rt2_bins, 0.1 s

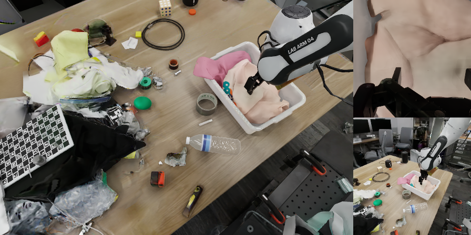R 502 -152 87, -3 0 -100, 13 99 0, 84. Camera 310 406 826, 35 -28 -89, -62 -78 0

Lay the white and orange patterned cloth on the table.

0 128 128 124 128 128 128 0
